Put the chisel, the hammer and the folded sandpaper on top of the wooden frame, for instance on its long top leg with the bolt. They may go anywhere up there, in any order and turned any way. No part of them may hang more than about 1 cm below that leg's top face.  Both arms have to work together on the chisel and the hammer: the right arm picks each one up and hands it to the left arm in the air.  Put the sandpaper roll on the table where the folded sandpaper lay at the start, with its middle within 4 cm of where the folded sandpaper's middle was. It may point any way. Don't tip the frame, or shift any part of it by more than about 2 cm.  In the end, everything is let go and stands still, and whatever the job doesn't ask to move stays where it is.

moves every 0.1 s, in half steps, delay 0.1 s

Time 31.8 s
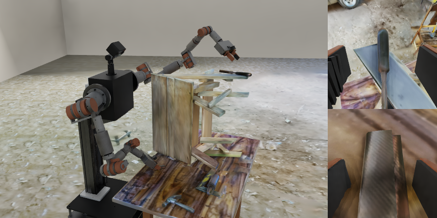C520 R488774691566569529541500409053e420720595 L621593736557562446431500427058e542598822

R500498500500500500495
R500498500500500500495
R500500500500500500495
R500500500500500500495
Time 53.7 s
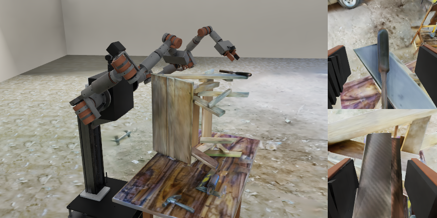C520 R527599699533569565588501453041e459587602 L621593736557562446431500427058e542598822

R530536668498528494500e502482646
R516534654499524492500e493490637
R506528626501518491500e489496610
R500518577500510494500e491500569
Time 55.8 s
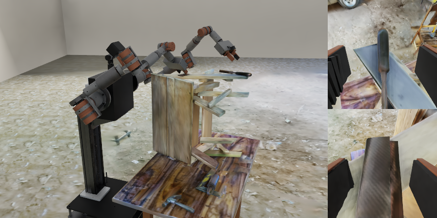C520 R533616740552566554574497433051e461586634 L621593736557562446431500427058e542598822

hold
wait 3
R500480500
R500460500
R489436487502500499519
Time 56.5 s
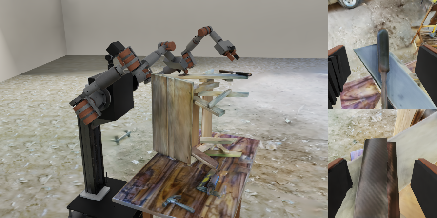C520 R533614739552566554574497433052e460585634 L621593736557562446431500427058e542598822

R476420475502500499519
R461418459499500498506
R452426450
R471456468e488484468
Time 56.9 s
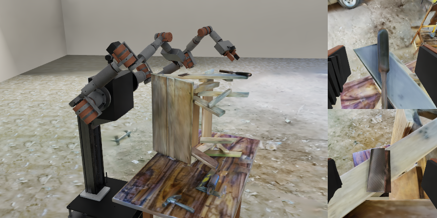C520 R527599733552566554574497433071e456579631 L621593736557562446431500427058e542598822

R494486489e502502489
hold
hold
hold
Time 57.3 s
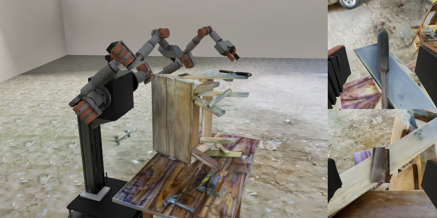C520 R525594731552565555574497433071e454577627 L621593736557562446431500427058e542598822

hold
R503498486e502500489
R508496446498498501500e501498457
R515494395496494501500e499498415
R519496348494492502500e492502379
R513504314494492502500e481508354
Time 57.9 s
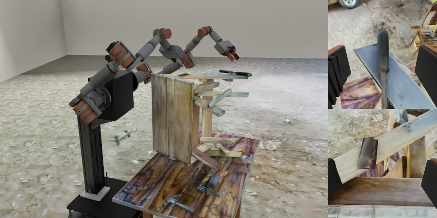C520 R526594716550567555577496436071e454577615 L621593736557562446431500427058e542598822

R498516296495492504500e466518338
R482528294498490505500e455530336
R469536305499488504500e443540344
R459542323502488506500e437544361
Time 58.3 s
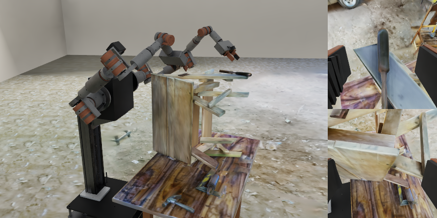C520 R524598675543570556582495443071e447581584 L621593736557562446431500427058e542598822

R454542357502490506500e438542389
R460536396504492505500e449536419
R474520439503496503500e468524452
R491508476e487510481
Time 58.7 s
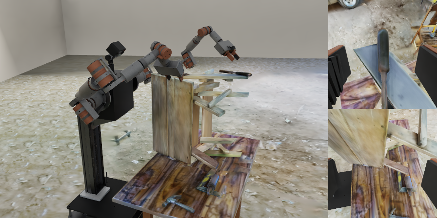C520 R516606648536571560586499449071e436589563 L621593736557562446431500427058e542598822

R498502494
hold
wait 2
R519516499e510504503
R570560494496508499500e531518510
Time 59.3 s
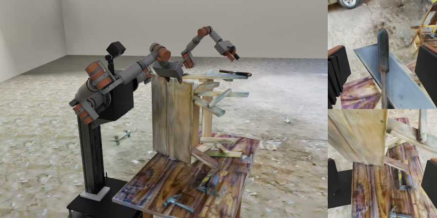C520 R515608646536571560586500449071e436591561 L621593736557562446431500427058e542598822

R628626483489518500500e559540521
R666696471485522499500e581564530
R678762458476520498500e595588538
R662812449466516495500e600610546
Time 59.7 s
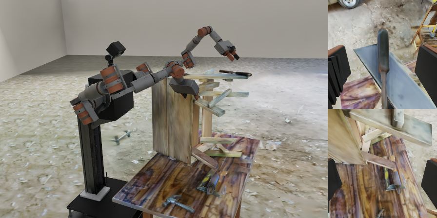C520 R544638641545575549579492439071e447600565 L621593736557562446431500427058e542598822

R581696472478508499500e557570528
R557706475474502499500e553580534
R574782464462496488500e565620549
R528710477474494499500e542588534
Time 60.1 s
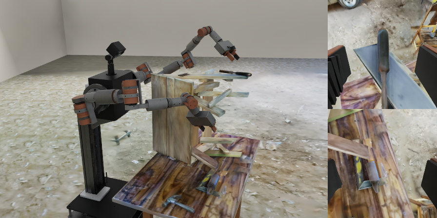C520 R567688633552580529574474438071e462618573 L621593736557562446431500427058e542598822

R507688489478488497500e531584533
R507730491468480488500e532612546
R475748503466476495500e527624550
R471678515477478496500e514594539
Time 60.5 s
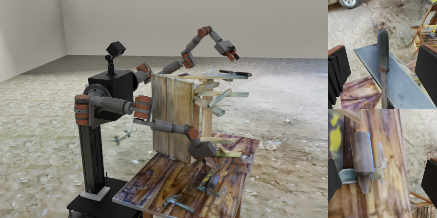C520 R569735629554583517578458454071e469639581 L621593736557562446431500427058e542598822

R477606513489486498500e504556524
R488542507496494499500e502522510
R497508499
hold
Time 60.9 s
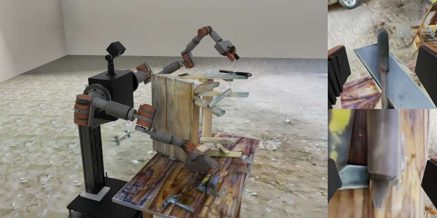C520 R566754631554583514581453465071e471651586 L621593736557562446431500427058e542598822

hold
hold
R507510502
R513520502
R516524503
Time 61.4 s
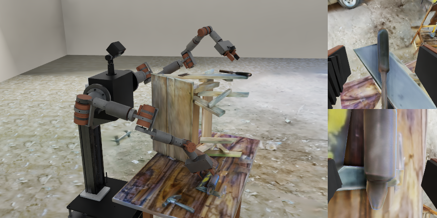C520 R567754631555582514581452465071e471652587 L621593736557562446431500427058e542598822

R516524503
R507516502
R507516502500498500500
R513520502
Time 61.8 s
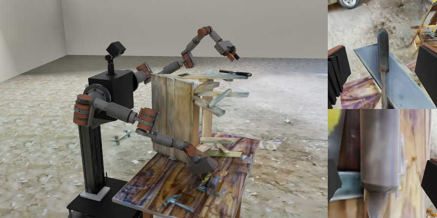C520 R570758631555582515581452466071e471658591 L621593736557562446431500427058e542598822

R514526503
R514526503
R508516504
R508516505
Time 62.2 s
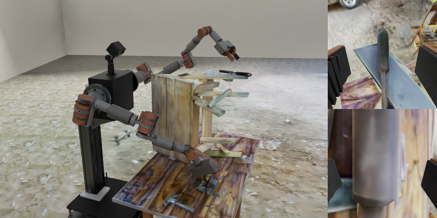C520 R573762632555582515581452466071e471664595 L621593736557562446431500427058e542598822

R512520504
R511524507
R513524506
R514524508
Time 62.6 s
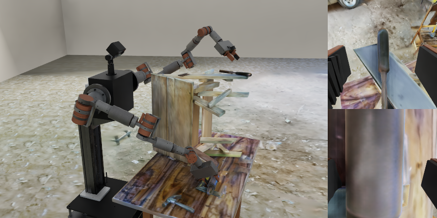C520 R576766632555582515581452467071e471668601 L621593736557562446431500427058e542598822

R509522507501500502495
R507516506501500502495
R504508505502500499491
R501502504502500499491
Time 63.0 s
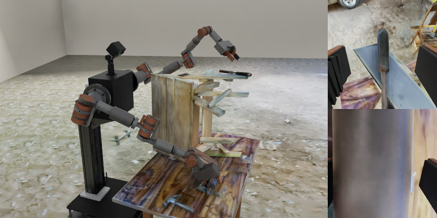C520 R578770633554583515581452467065e471673608 L621593736557562446431500427058e542598822

R500502500500500500491
R500500500500500500491
R500500500500500500491
R499500498500500500491
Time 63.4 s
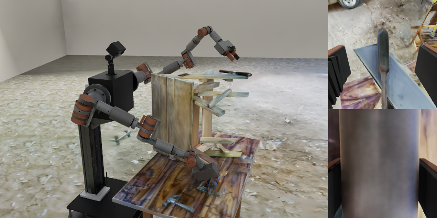C520 R578770634554582516581453466051e471674609 L621593736557562446431500427058e542598822

R500500500500500500491
R501500502500500500491
R500500500500500500491
R499500498500500500495
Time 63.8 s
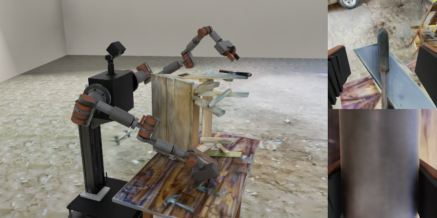C520 R578770634554582516581453467045e471674609 L621593736557562446431500427058e542598822

R500500500500500500495
R493490498500500500495
R485482493500500500506
R463462473
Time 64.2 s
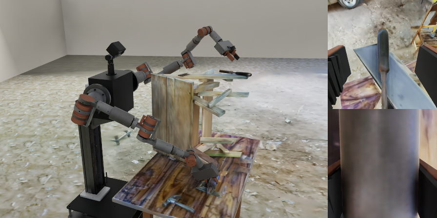C520 R576769634554583516581453466045e471671604 L621593736557562446431500427058e542598822

R444446459
R438438446
R437436451
R439436450
